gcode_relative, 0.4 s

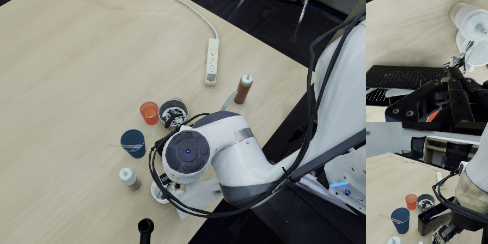R 371 431 198, 13 -9 -99, 28 96 -5, 2. Camera 237 549 894, 33 -30 -90, -69 -73 -1

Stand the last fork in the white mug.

G91 G1 X-0.2 Y-0.2 Z0.6 A-0.3 B-0.1 C0.2 S21.9
